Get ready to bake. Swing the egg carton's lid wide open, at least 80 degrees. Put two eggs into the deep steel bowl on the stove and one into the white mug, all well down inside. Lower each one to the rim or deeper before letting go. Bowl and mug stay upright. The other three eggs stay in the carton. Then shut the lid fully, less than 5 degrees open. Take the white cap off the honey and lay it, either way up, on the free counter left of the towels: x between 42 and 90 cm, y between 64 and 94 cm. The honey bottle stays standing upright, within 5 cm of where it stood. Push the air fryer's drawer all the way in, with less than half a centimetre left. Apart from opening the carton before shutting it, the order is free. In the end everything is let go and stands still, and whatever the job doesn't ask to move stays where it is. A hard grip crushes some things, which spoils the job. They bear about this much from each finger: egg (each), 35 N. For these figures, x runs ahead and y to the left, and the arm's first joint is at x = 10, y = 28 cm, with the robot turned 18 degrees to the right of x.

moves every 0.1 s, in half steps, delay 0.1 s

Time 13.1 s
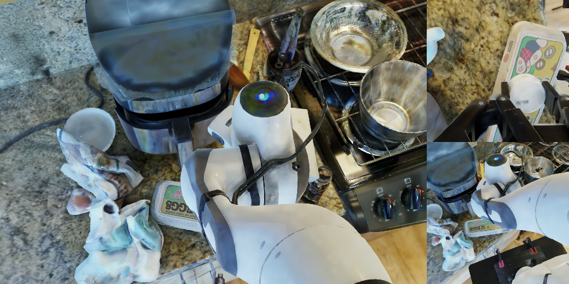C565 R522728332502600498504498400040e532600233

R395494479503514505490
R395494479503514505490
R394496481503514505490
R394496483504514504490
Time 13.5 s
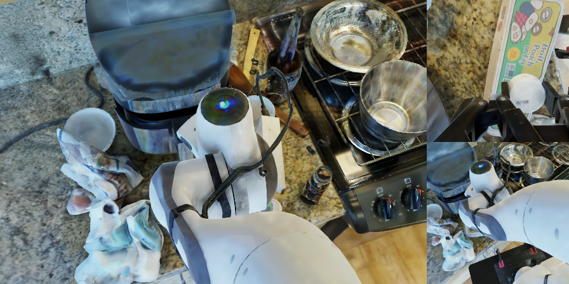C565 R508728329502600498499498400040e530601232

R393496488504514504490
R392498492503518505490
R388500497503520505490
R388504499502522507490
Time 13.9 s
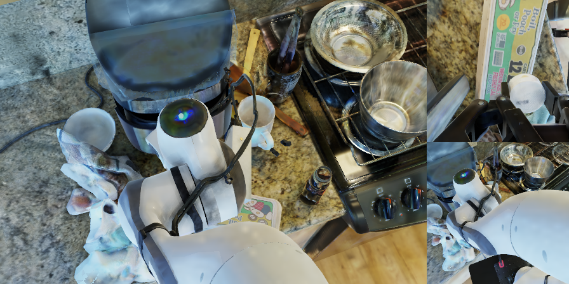C565 R495728325503600499493499400040e529601231

R384506501502522507490
R383508502500522506490
R383508502499524507490
R380510503499524507490
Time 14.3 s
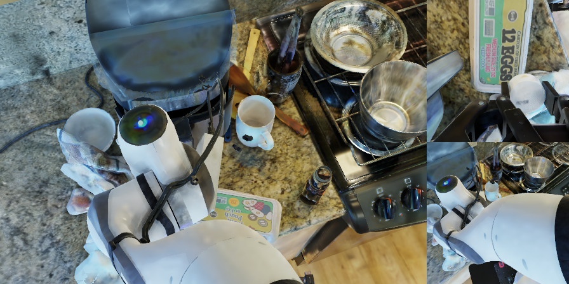C565 R481729324503600500484500401040e526601235

R381510504499524507490
R381512504500522506490
R381512504500522506490
R384512504502522504490
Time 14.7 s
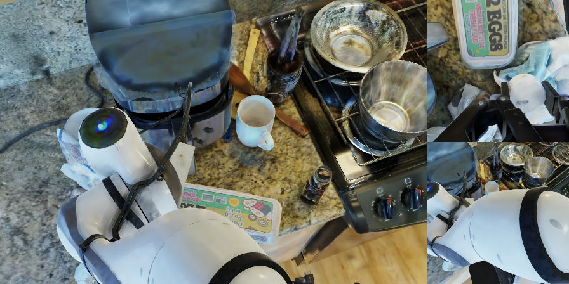C565 R466730322502600499474500404040e523601241

R384512504502522504490
R384512504502522504490
R383512505500522506490
R383512505499522504490
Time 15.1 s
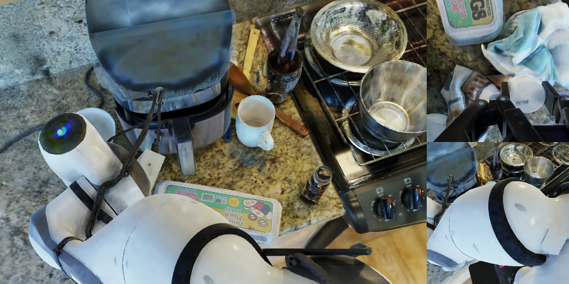C565 R452731321502600500464500407040e519602249

R383514505499522504490
R383516502500522503490
R384516501499522501490
R384518498499522501490
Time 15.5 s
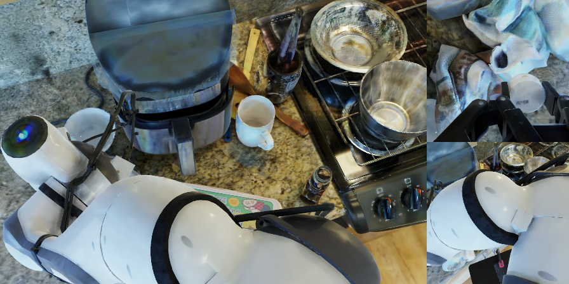C565 R438733321500600501455501410040e515604258

R387520498499524501490
R391528496497524500490
R395534498496524499490
R400542502496518499490
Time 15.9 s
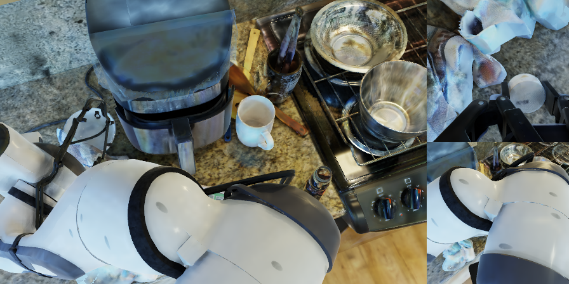C565 R423735320499600501446500416040e510609266

R402550504497512497490
R408560504497506497490
R412568505
R417576503
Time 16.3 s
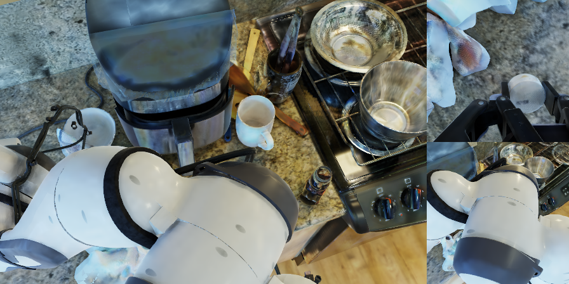C565 R410741319498600500443499418040e502615274

R420580506
R425578506
R432572507
R442560508
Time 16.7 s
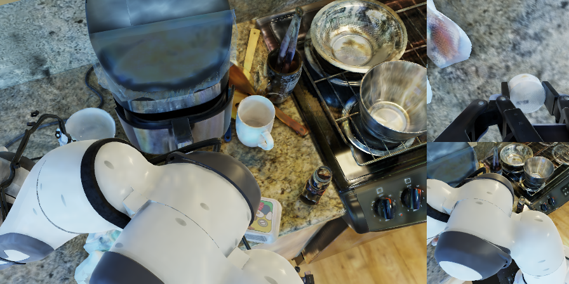C565 R401751319499600498443498418040e494623281

R455552508
R466546508
R472540507
R478530507
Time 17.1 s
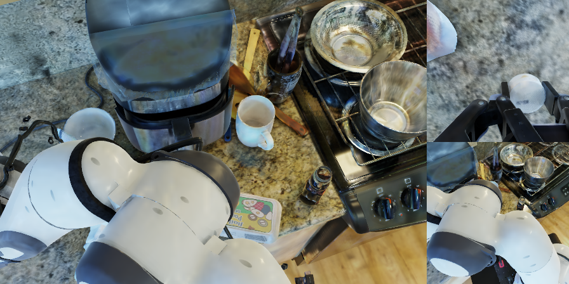C565 R396758319500600497442498418040e489629284

R479526505
R482524505504502501490
R483526504506502503490
R485528502504502501490
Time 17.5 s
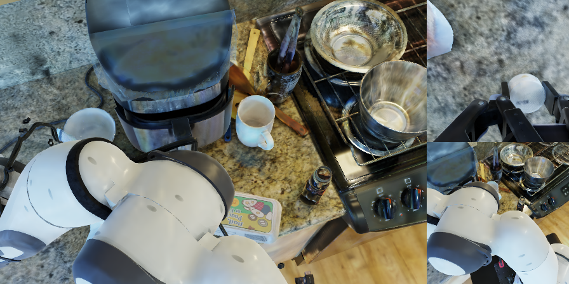C565 R396761319500600497442498418040e488632285

R486530504
R486524504
R485518505504504501490
R483512504506504503490
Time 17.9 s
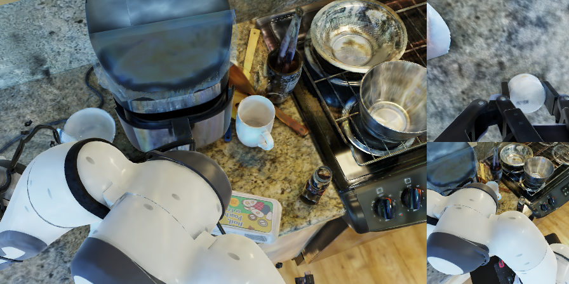C565 R396764319500600497442498418040e487633286

R485510502506502503490
R485508502
R487510502
R490508502
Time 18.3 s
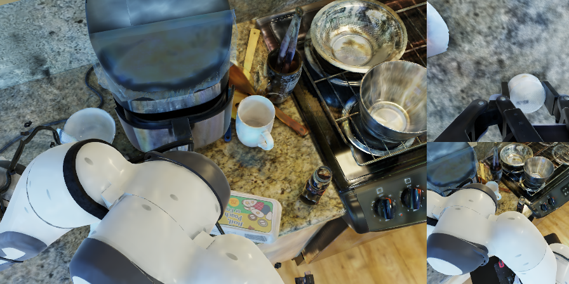C565 R395764320500600498442498419040e487633285

R492506500
R496504502
hold
hold
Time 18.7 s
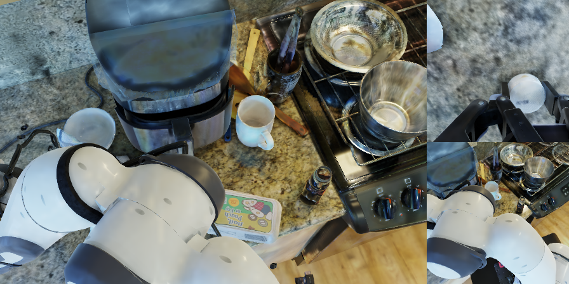C565 R394766319499600500442499419040e485634285

hold
hold
hold
hold
R501500499499500499520
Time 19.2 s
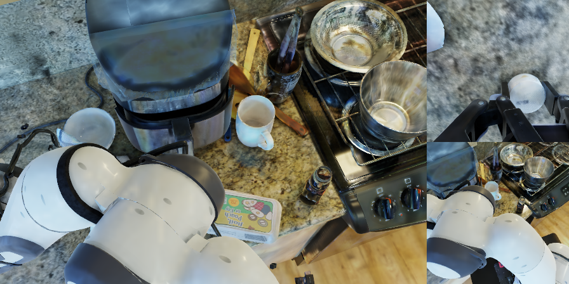C565 R394766320499600500441499419040e485634285

R501500499499500499520
R501500499499500499520
R501498499499500499512
hold
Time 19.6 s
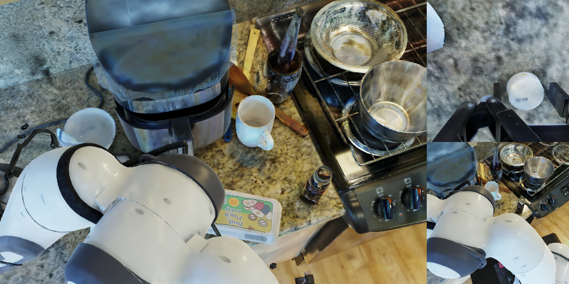C565 R394766320499600500441499419059e485634285

hold
hold
hold
hold
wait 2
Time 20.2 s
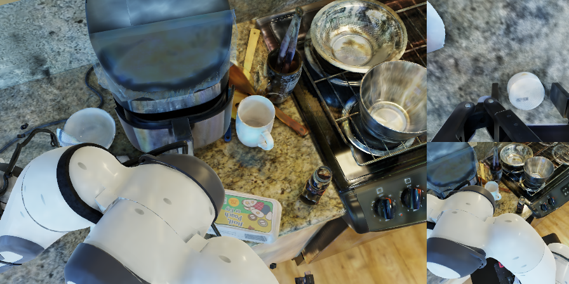C565 R394765320500600500441500419061e485634285

hold
R501458499
R506416500
R521394500
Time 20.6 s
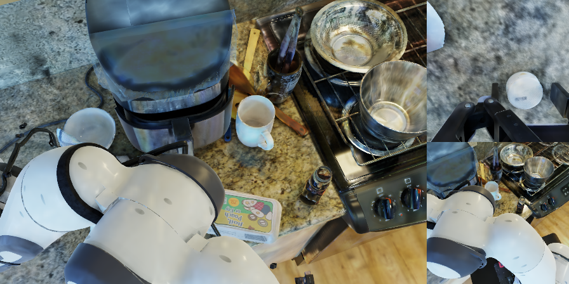C565 R393764320500600499441499419061e486633284

R540384501
R564394498
R582408492
R596422489
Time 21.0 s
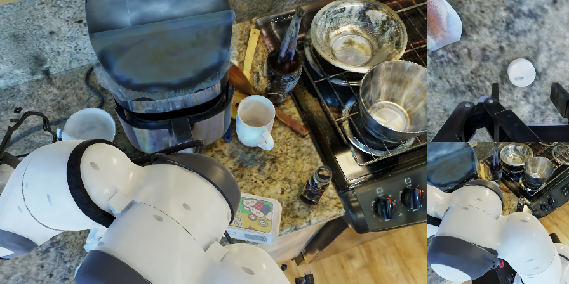C565 R395749321499600499441499420061e491626281

R601430489
R608438490
R611442492503500500500
R617450495509502502500
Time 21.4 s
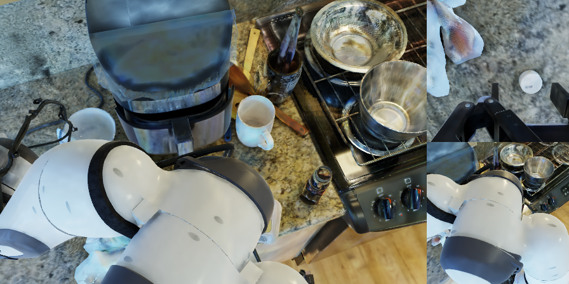C565 R406740322500600498441499420061e499618276

R617456498513506504500
R618466500517508508500
R616472502519510509500
R618478506518510510500
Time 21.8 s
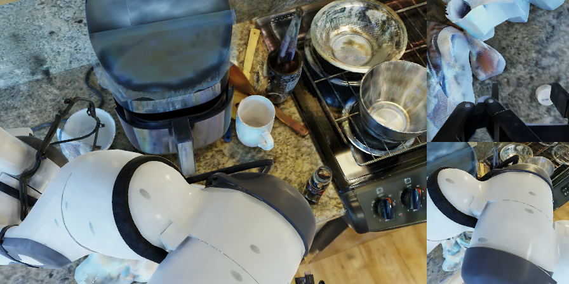C565 R420735323500600502438502422061e507610268

R619480507518510510500
R618480512519510509500
R618480512519510509500
R615480512520510510500
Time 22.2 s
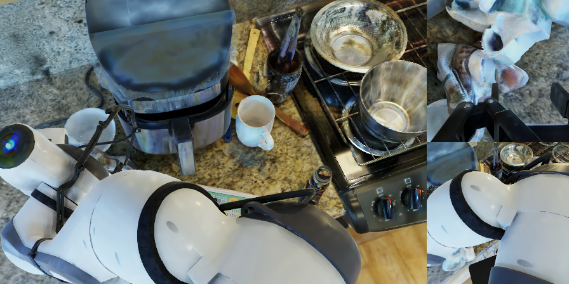C565 R434734325498600509433505426061e514605259

R614480510520508510500
R614480510520508510500
R615480509520510510500
R614480510520510510500
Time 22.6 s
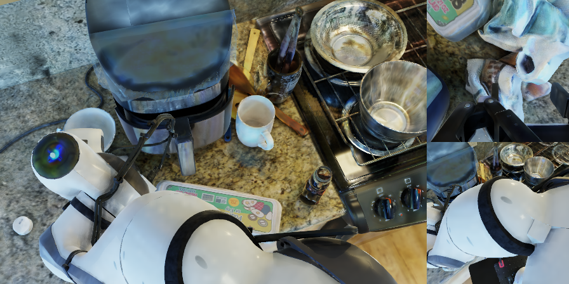C565 R449733328496599516429509430061e519602250

R612480509520510510500
R611480511520510510500
R610478512520510510500
R609480516520510510500
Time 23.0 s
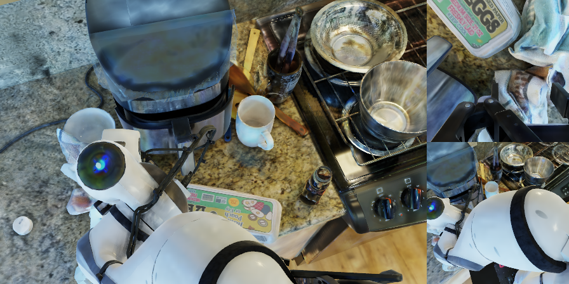C565 R463732331494597523425511435061e524601242

R609480519520510510500
R580484512517506508500
R572486516517506508500
R562486518517506508500
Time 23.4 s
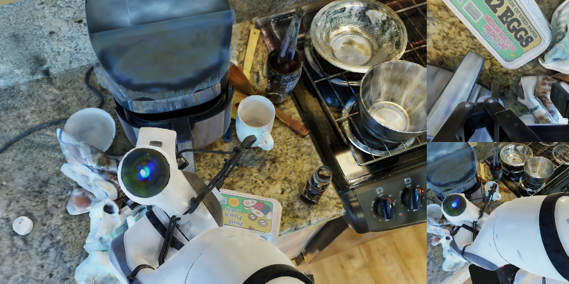C565 R476731334493595530421513440061e527600237

R561488522517506508500
R549488517514502505500
R543490515514502505500
R538488515513502504500
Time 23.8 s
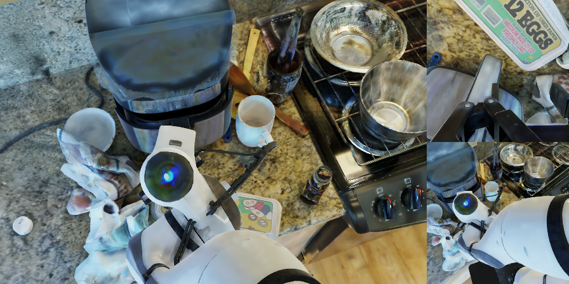C565 R483730337492594534419513444061e528600235

R536488514513502504500
R535490512513502504500
R533490511513500504500
R530490508513500504500
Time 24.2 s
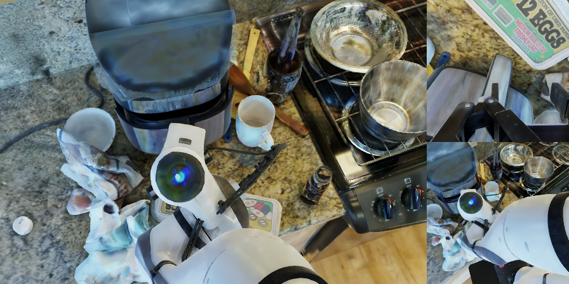C565 R486730340492593537417514446061e528600236

R530492508511500502500
R529492507511500502500
R523492504510500501500
R517492502509498502500
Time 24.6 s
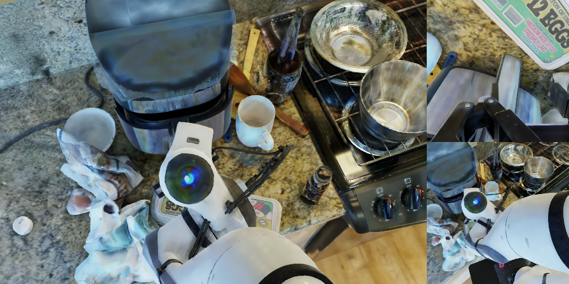C565 R489730341492592539416515447061e528600236

R511492499509498502500
R508492497509498502500
R508492497507498501500
R508492497507498501500
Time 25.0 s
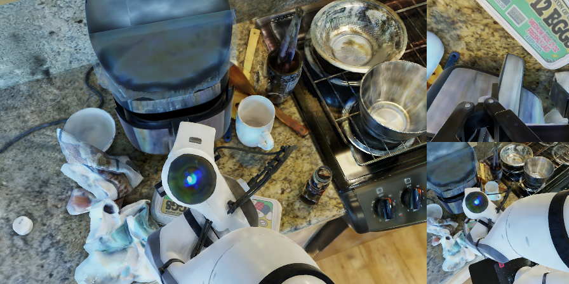C565 R490730342492591540416515447061e528600236

R508492497507498501500
R508494497
R505494497
R503496497
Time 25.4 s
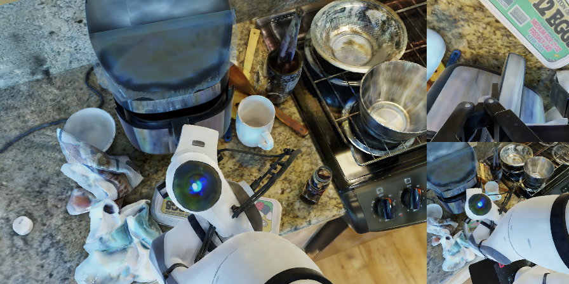C565 R491729341491590542416516447061e528600235

hold
hold
hold
hold
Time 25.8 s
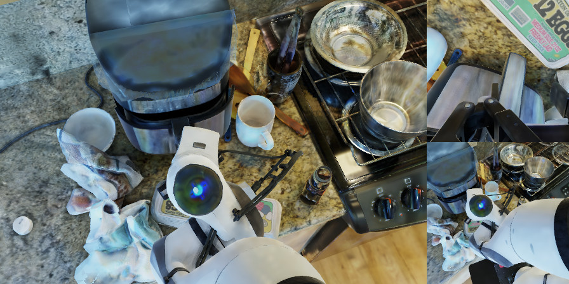C565 R491729341491590543417517447061e528601233

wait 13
R499498504
R499498504
hold
hold
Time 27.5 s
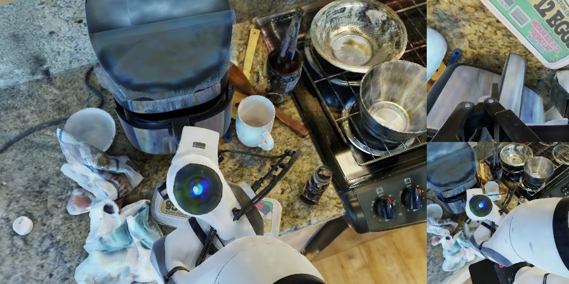C565 R491729341491590543417516447061e528601234

hold
hold
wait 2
R500500503499500499460
R500500508500500500460
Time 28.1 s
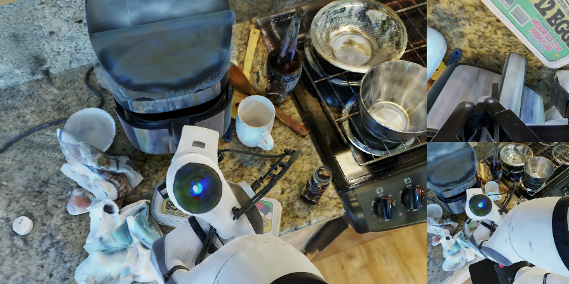C565 R491729341490590543417516447059e528601234

R502500513500500500460
R501502517499500499465
R500502518499500499474
R497502519499500499483
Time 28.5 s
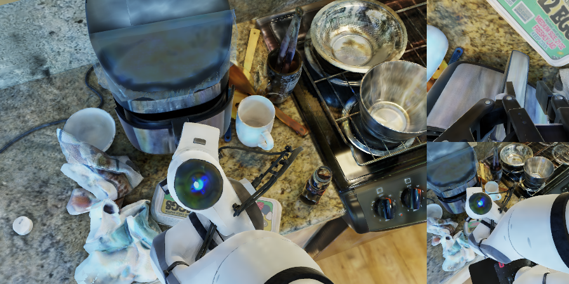C565 R491728343491590543417516447025e527600235

R495504517499500499492
R494504519
R494504516
R495502517
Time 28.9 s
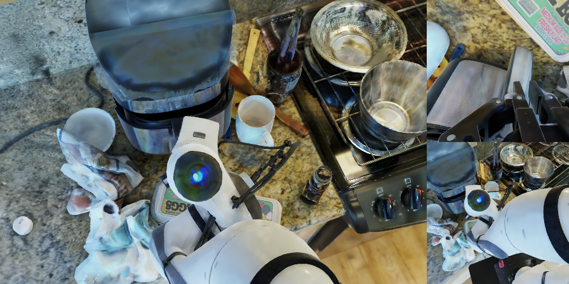C565 R491729346491590543417516447012e527600238

R495502517
R495502514
R495502514
R492500517
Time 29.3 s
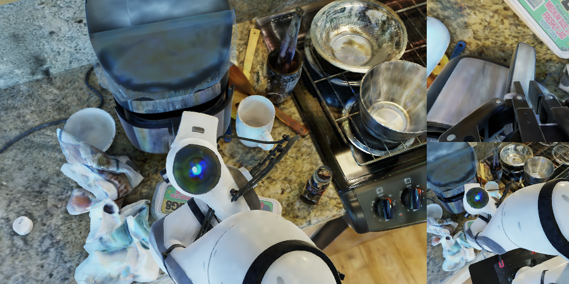C565 R490729348491590543417516447012e526600241

R492500517
R493500520
R493500520
R492500517
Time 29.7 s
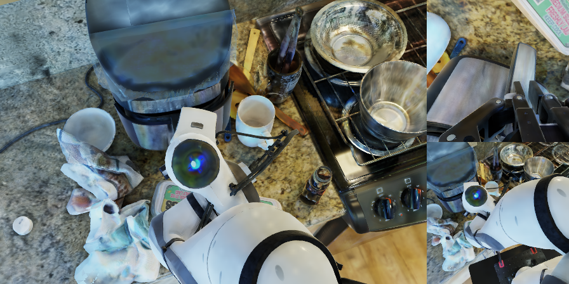C565 R490729350491590542417517447012e526601243

R494500519
R493500520
R492500517
R491500519
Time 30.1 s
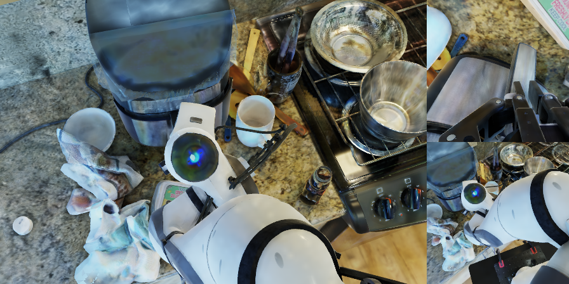C565 R489729353491590542418517446012e526601245

R491500519
R492500517
R491500519
R491500519
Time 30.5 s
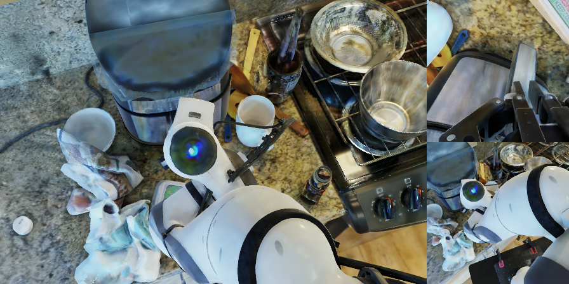C565 R489729355491590542418517446012e526601247

R490498520
R489496528
R500500500500500500500
hold
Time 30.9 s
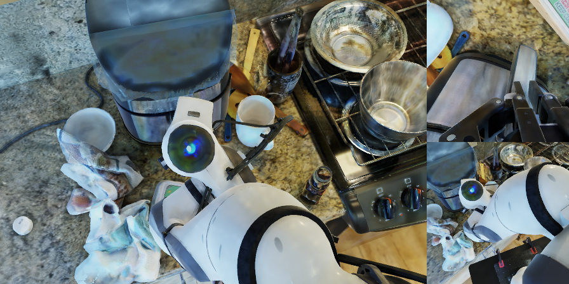C565 R489729355492591542418517446012e526601248

hold
hold
R507502471500500500540
R514504443500500500540
R517508430497494495540
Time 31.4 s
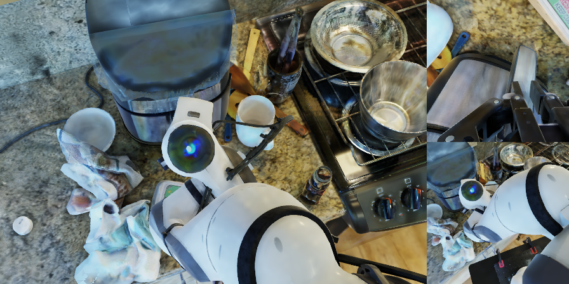C565 R489730355492591541418517446020e526601247

R518506425494486489540
R519504431489476482540
R519506437483470477540
R519510439480464474536
